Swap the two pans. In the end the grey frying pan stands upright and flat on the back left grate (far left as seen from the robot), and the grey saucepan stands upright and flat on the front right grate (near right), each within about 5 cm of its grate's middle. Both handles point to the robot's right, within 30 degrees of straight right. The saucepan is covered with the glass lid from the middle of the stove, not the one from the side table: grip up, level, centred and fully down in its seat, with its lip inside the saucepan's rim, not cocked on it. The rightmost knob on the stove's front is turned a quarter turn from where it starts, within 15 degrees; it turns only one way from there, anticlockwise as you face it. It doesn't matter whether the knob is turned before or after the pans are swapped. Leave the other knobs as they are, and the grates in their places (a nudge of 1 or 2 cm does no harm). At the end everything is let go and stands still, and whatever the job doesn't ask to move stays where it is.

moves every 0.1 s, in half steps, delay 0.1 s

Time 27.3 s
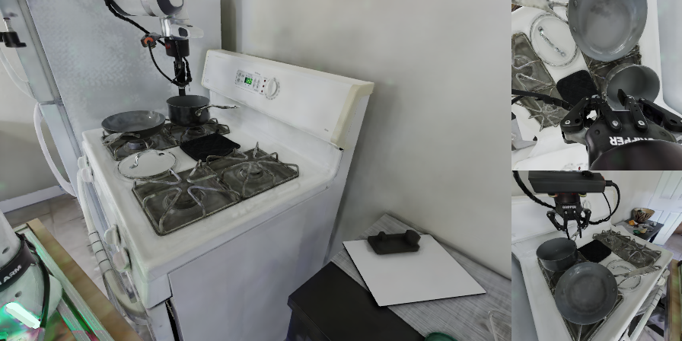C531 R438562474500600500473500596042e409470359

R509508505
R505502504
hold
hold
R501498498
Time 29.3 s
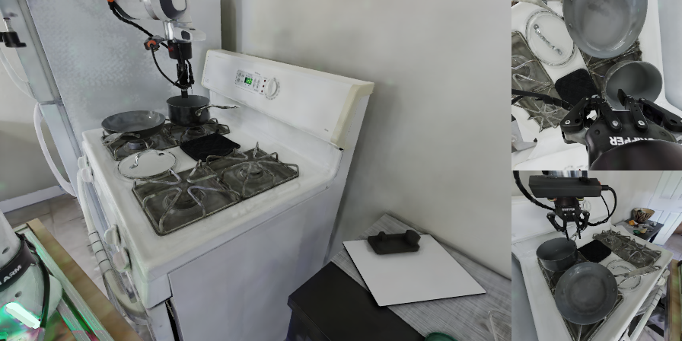C531 R440564475500600500475500597042e410472361

R520578511
R519592513
R516594514
R513572513
R509546511
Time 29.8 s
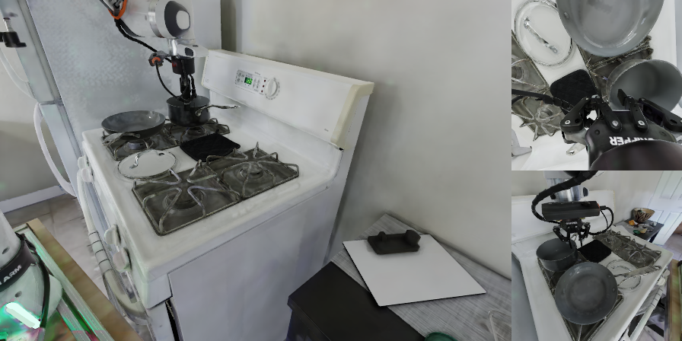C531 R441577474499600498475501597042e412474364

R509522511
R510506509
R510502509503500497460
R508502509503500497460
R508502509503500497460
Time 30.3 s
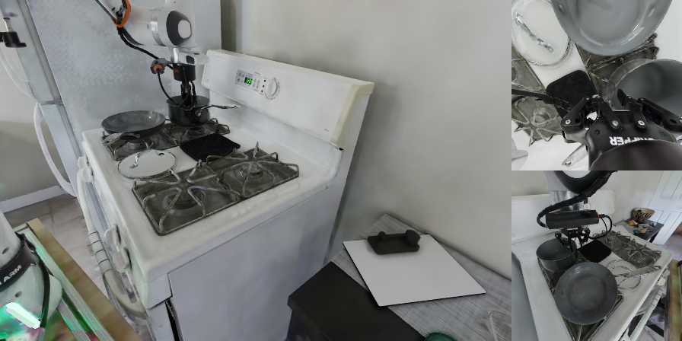C531 R441581475499600498475502597036e412476366

R508502509503500497469
R506502508503500497478
R504502506503500499487
R501502504502500501495
R497504501500500500495
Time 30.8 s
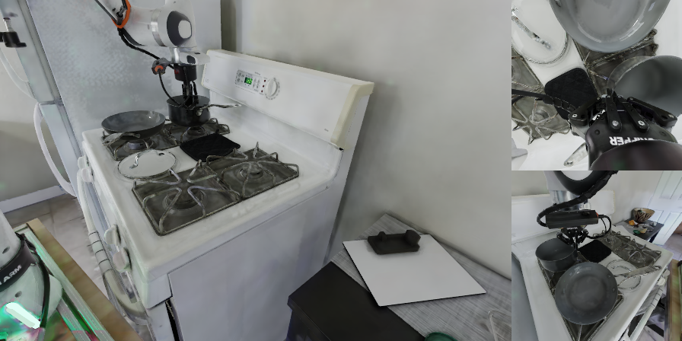C531 R443581476500600500475500597005e412476366

R496504501500500500495
R496504501
R496504499
R496504499
R496504499
R496496499
R496488499
R496464499
R496442499
R497428497
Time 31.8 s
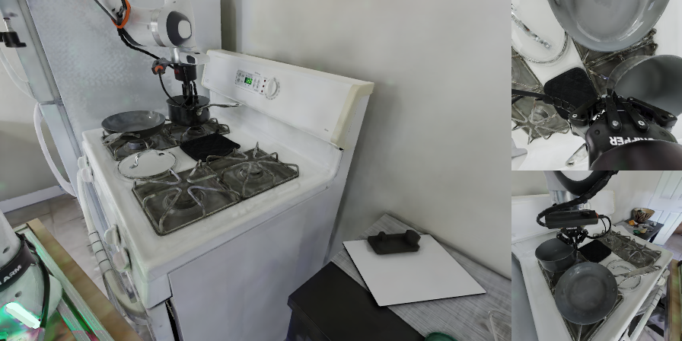C531 R442580476501600500475500597005e412476366

R499416497
R504420501
R507430504
R507442504
R507452504
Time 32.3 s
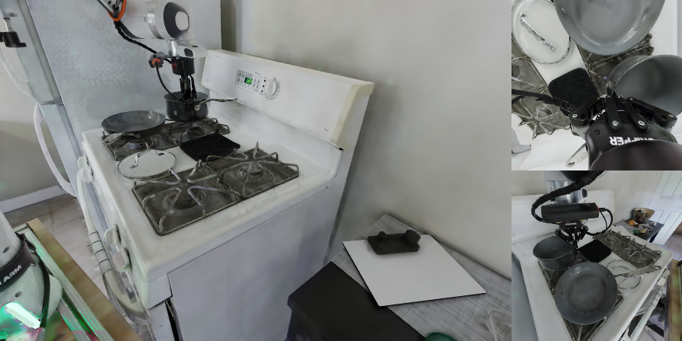C531 R441576475501600499474501597005e411474364

R505454504
R505454504
R505458504
R501468503
R500484500
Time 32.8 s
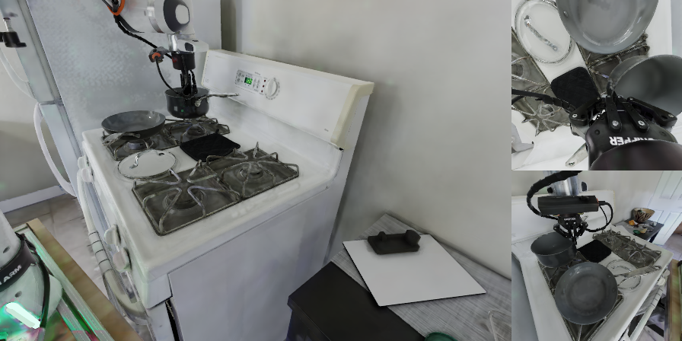C531 R442571476501600500475501597005e411474364

hold
R500508500
R500510500
R502508501
R502508501
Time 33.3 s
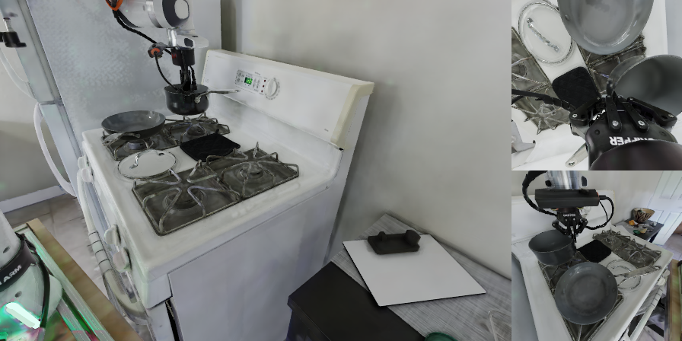C531 R442569476501600500476500597005e410473363

R502508501
R501506503
hold
hold
hold
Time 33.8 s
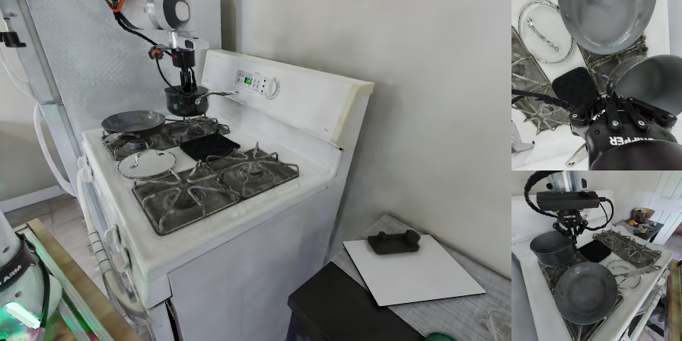C531 R442570475500600499475501597005e410473363

R505498491
R509498480
R520498446502504501495
R529496413502508501495
R541494370503512499495
R546488336501514498495
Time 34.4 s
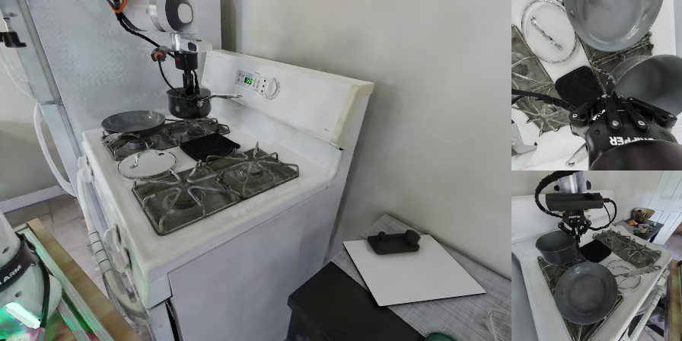C531 R446571470499600499477501597005e410471360

R542486314501514498495
R538486302503514499495
R528488299503514497495
R521490296505514497495
R510490297505514497495
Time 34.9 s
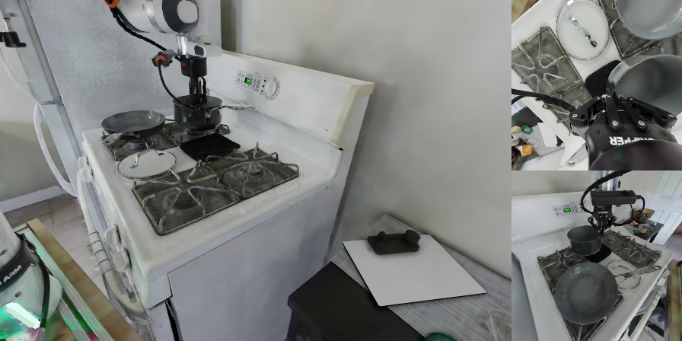C531 R457571441499600498487502599005e406462342

R503490299505514497495
R494490300505514497495
R487490302505514497495
R478490303506514496495
R473490306506514494495
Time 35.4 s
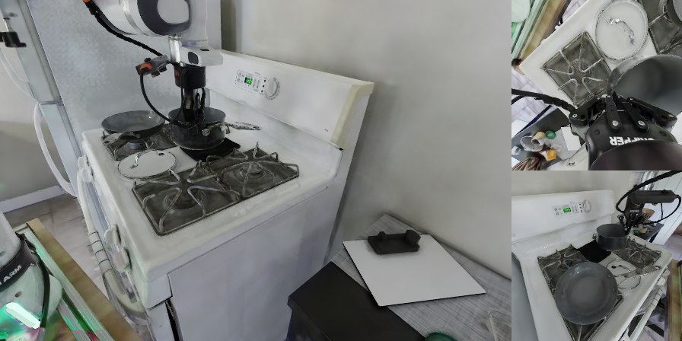C531 R460570406497600497497503600005e395457319

R470490305504514493495
R468490304505514491495
R469512326502510492495
R470532347502508492495
R476546400502504494495
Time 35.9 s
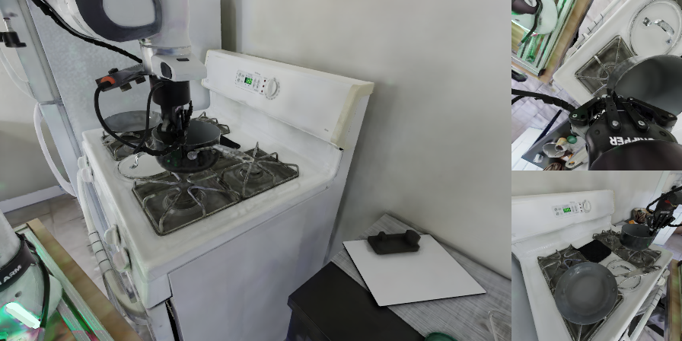C531 R457571374497600499506501600005e379459298

R483550442500502494495
R495538477501500492495
R503526491501498492495
R508512494500500494495
R510504495500500494495
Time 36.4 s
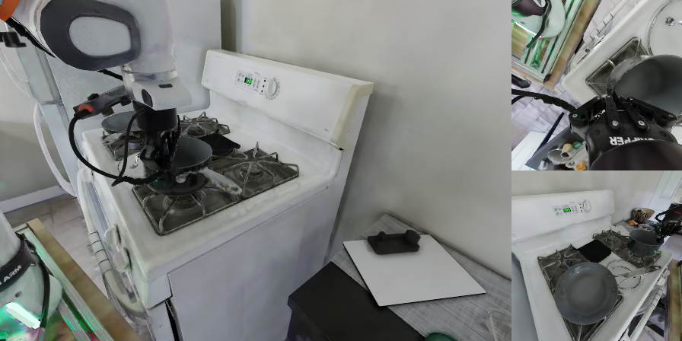C531 R453579364497600500508500600005e373462292

R513502494498500493495
R513500494
R511500493
R511500493
R508500494
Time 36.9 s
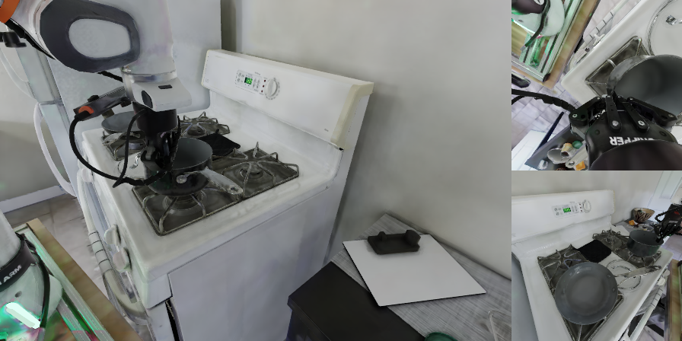C531 R454579364498600501508500600005e373462292

R506500496
hold
hold
hold
hold
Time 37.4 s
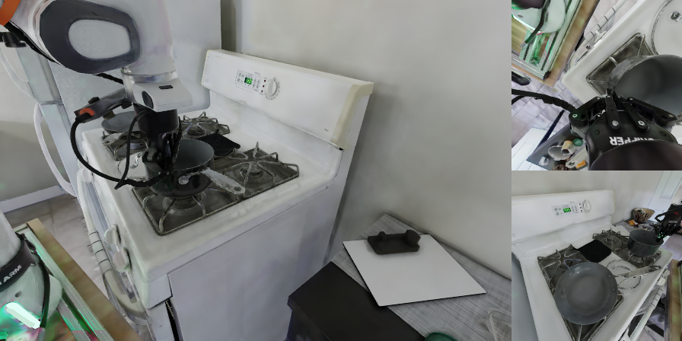C531 R455579364500600500507500600005e372462293

hold
hold
R500500500500500500532
R500500500502500501532
R498500499500500500531
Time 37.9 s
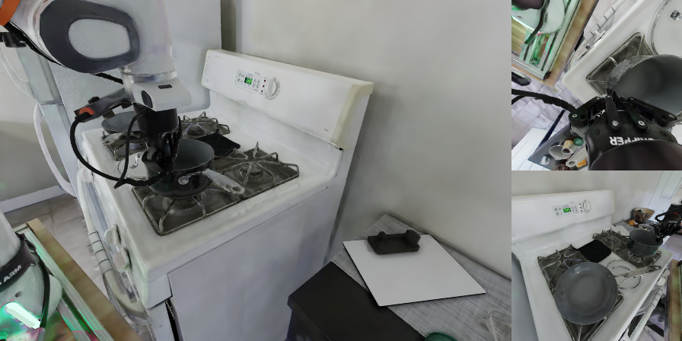C531 R455579364501600500508500600011e372462293

R495504496499500504522
R492510493496500505513
R492512493496500505505
R492512493496500505500
R494512494
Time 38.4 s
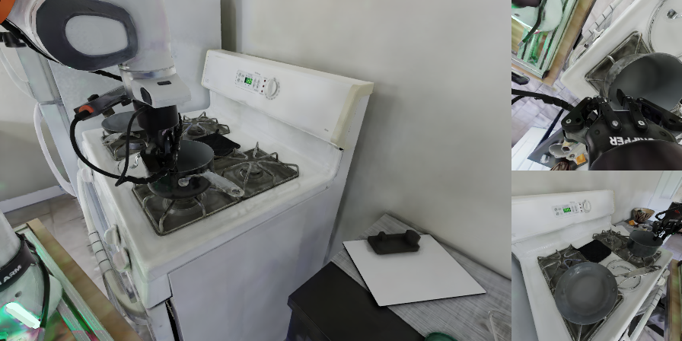C531 R455578364502600501508499600037e371463292

R495508496
R498504499
hold
hold
hold
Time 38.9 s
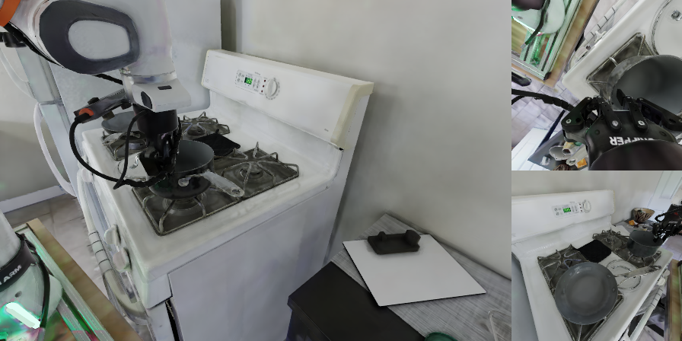C531 R454580364500600499508501600037e372462293

R501480503
R501466503
R496424511502496501513
R493388523506492500513
R471386570515476499511
R450402614521460499500
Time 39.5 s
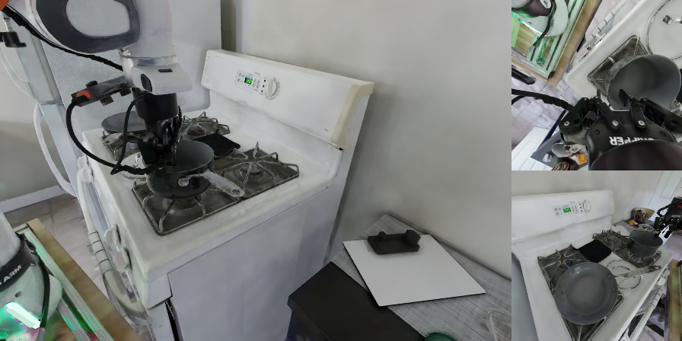C531 R455571365499600499507501600049e371463291

R428438647527446501500
R420468661526440504500e566486490
R424490667527438507500e587472518
R430504673527438507500
R436518675526438511500
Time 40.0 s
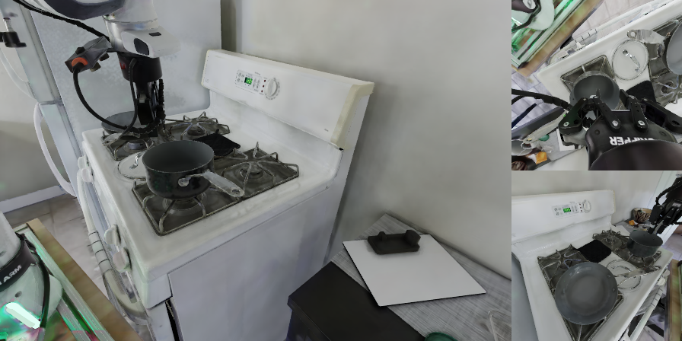C531 R441560390497599514477485596050e376464287

R440526676525438513500
R444536675525438514500
R448544677523440514500
R452554672521444513500
R456562667519446513500
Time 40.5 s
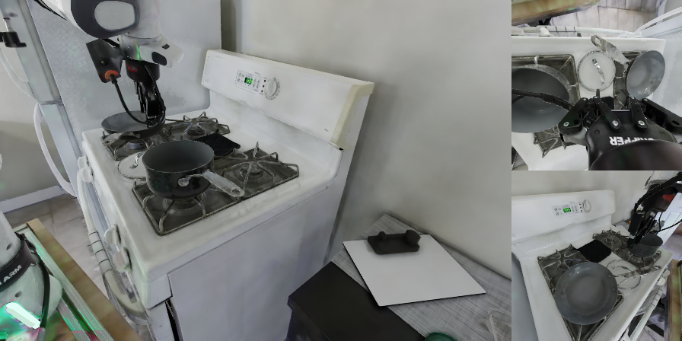C531 R427565419480595525446468578050e392458302

R470558637516456509500
R485550609513466506500
R502532572510480501500
R509514543507488498500
R511502525507494498500
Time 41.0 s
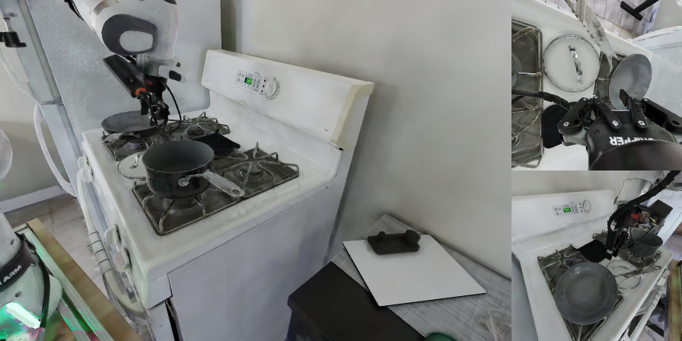C531 R419574439467591525433459561050e399457325

R510494516507496498500
R506494513507498498500
R505496510
R504498508
R504500506
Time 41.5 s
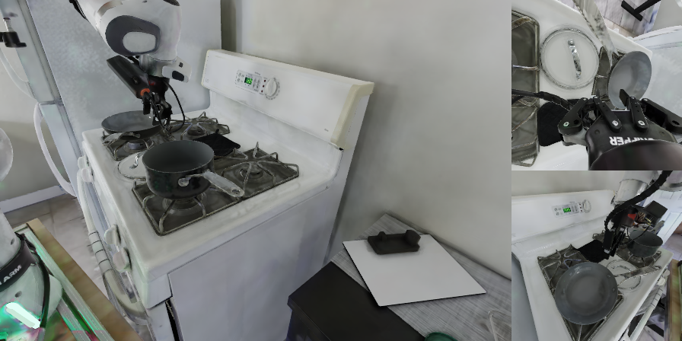C531 R420574441467591527431458559050e400457327

R503500503
hold
hold
hold
hold
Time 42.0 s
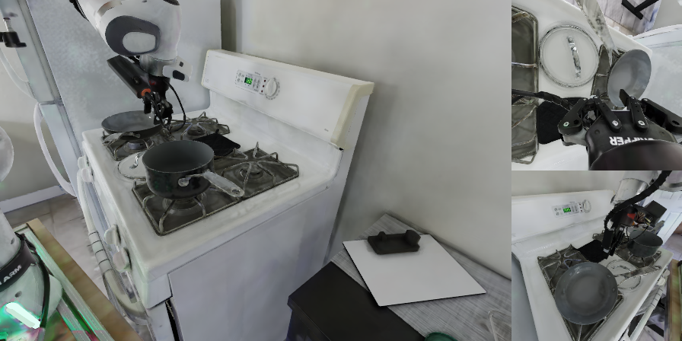C531 R421573441468591528431458559050e400457328

R492512504498498499500
R487522508498496499500
R477548518500494500500
R470570526500494500500
R472580529
R473580525
R480560521
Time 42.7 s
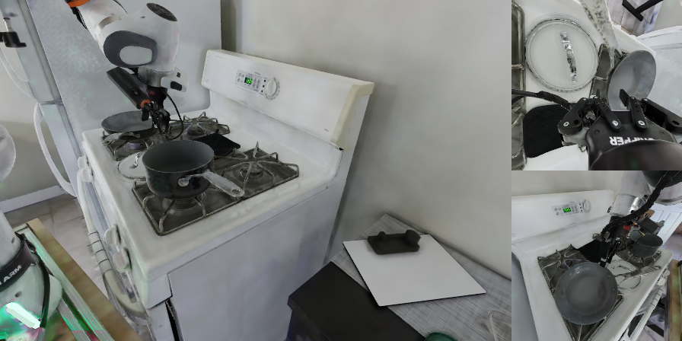C531 R416582444467590527430457557050e400458334

R487538519
R495516515
R498502514
R499498510500498500460
R497496509500498500460
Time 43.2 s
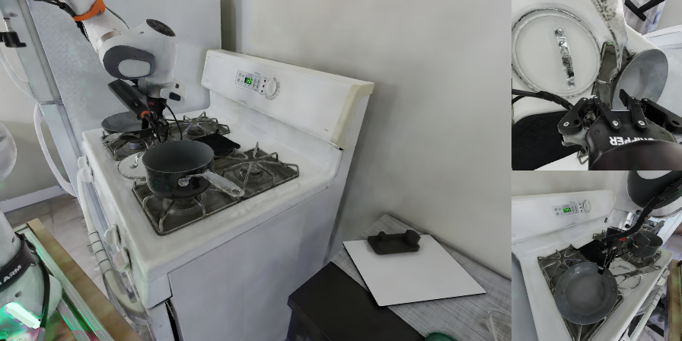C531 R415589446467591526429458557049e399460341

R498498508500500500460
R496500505499500502462
R497500503499500502471
R499500502499500502480
R501500503499500502489
